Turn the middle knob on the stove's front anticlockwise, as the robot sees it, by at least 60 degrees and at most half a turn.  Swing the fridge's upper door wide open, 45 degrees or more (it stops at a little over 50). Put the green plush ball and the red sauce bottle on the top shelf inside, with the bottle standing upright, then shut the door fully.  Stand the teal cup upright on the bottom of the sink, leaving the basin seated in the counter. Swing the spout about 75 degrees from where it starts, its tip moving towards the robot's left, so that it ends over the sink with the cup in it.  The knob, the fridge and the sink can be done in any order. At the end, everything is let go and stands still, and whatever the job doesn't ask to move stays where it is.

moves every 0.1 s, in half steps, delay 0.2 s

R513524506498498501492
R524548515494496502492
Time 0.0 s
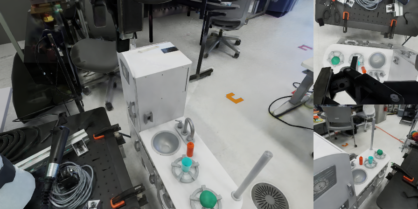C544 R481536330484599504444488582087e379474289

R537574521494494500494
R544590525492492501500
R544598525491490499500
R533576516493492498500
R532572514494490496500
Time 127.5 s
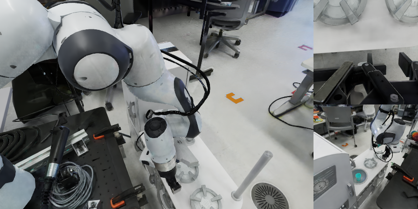C544 R518691328519598490541483411045e468537333

R472556493502500499460
R466572488499500498466
R468586488497500499476
R475594488497500497484
R483598487497500497494
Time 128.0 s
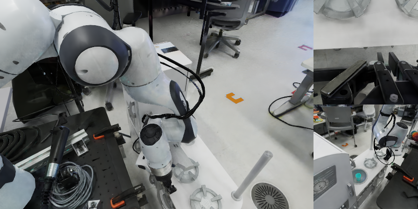C544 R513697328519598494542486410010e467540337

R497596486
R511576488494502496500
R520570489494502496500
R525564492496502495500
R527562493496502495500
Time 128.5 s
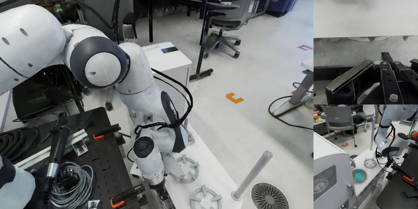C544 R508710327519598495543487411000e464550345

R523558492
R521554493
R520548491
R520544491
R520542489
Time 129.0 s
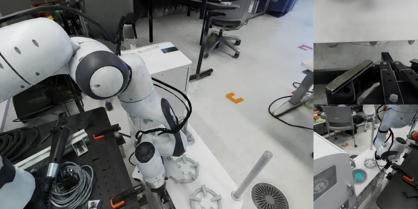C544 R509717327519598494543486411000e464557345

R519540487
R520534489
R522528490
R518522492
R514520491
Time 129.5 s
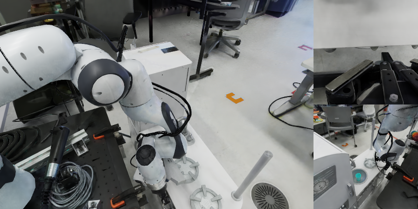C544 R510721327520598495543487411000e464561344

R510518492
R506518492
R506520492
R504520492
R504518492
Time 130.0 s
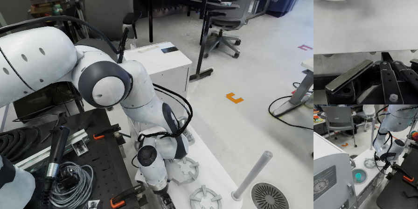C544 R512721327521598495542486410000e464562344

R502514495
R503508497
hold
hold
R501496502
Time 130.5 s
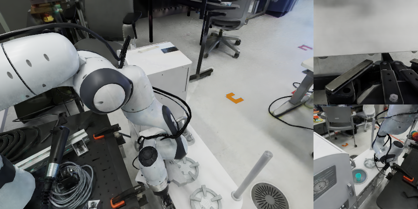C544 R512724326521598492542484411000e464566343

R498496501
R498496501
R496496501
R496496501
R496496501
R496496501
R498496501
R498496501
R498496501
R498496501
R498496501
R498496501
R498496501
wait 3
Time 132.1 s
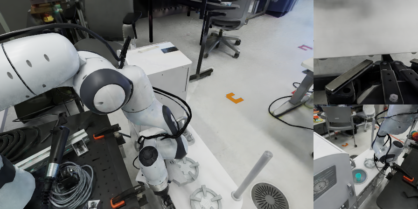C544 R513723326521598492542484411000e464566343

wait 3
R498500507
R494500515
R493500522
R491500524
R492498520
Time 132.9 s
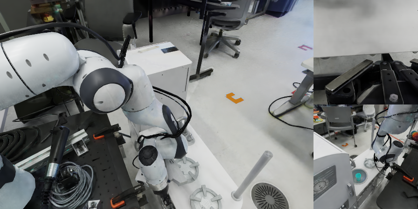C544 R512723327520598493542485410000e464565343

R491502522
R491504524
R493504522
R493508517
R494512515
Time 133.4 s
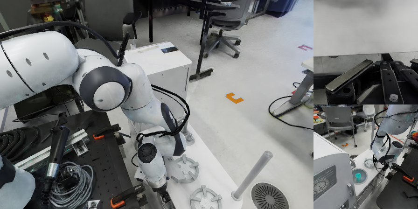C544 R511723330520598493543485411000e463565344

R497512510
R498512507
R499510504
R501510504
R501510502
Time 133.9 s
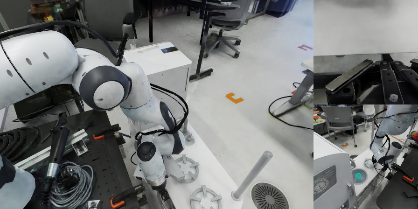C544 R510723332520598494544486411000e463565345

R503510501
R504510499
R507508496
R508506493
R508502493
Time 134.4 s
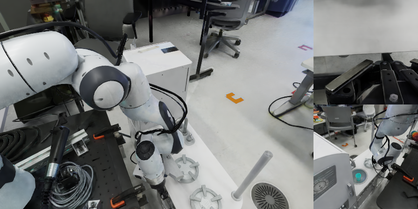C544 R509724333520598493542485410000e462566346

R509500495
R505500496
hold
hold
hold
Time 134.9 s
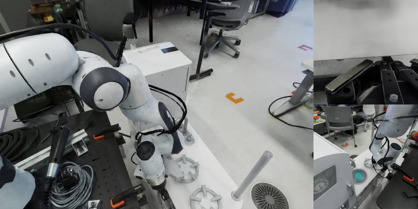C544 R510725332521597492542484411000e461567346

R496494499
R492488496
R488472496
R486456496
R480432505
R475412513
R472386524505496502500
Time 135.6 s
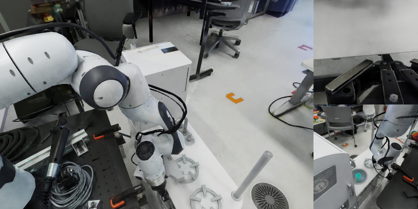C544 R510723330521597491540482410000e461566347

R466368531506496504500
R466356537508496504540
R466350537506494504540
R467350541506494504540
R469352544506494504540
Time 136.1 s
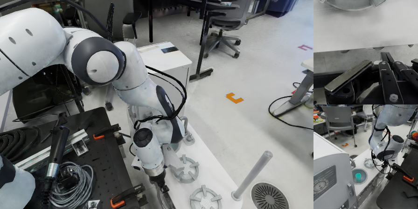C544 R510707334522597490539482410007e459551350

R471364546506494506540
R477376544504494507540
R482396534506494506540
R489414525506492504540
R491440511506492504533
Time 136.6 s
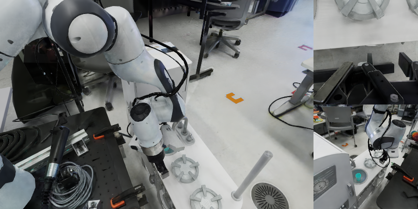C544 R508686342522597490538482409050e457532348

R487462505504490505525
R485476501504490505516
R485482499501490504507
R487482500501490504500
R489480504503490503500
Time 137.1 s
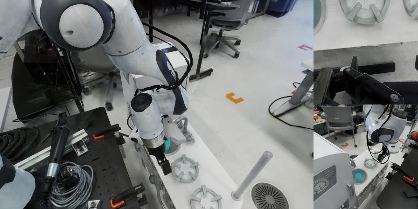C544 R508679344521597491538483409088e458526344

R492482503503492501500
R496484501
R500488500
R499496503
R499502503
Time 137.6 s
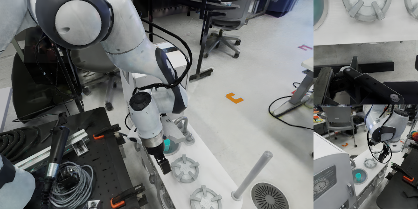C544 R507677344520598492542484410088e458524343

R501506502
R501508504
R503506503
R504506501
R504506499
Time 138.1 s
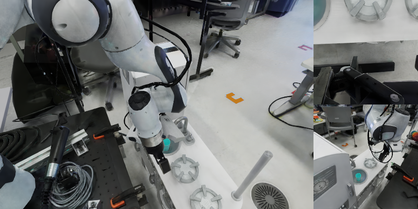C544 R507676344520598493542485411088e458523342

R504504499
R504504499
R503504497
R503504497
R503504497
R504504499
R504504499
R504504501
R504502501
R503502503
hold
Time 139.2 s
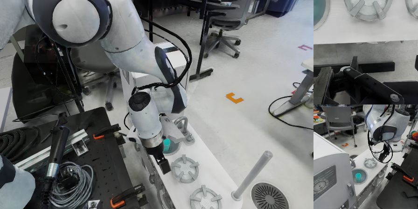C544 R507676344520598493542485411088e458523343

hold
hold
hold
hold
hold
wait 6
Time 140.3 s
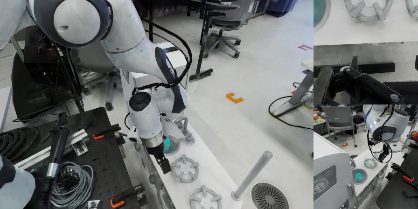C544 R507677344521598493542485411088e458523343

hold
hold
hold
hold
hold
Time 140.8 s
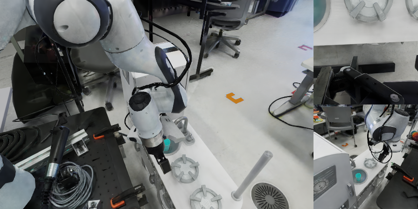C544 R507677344521598493542485411088e458523343

done
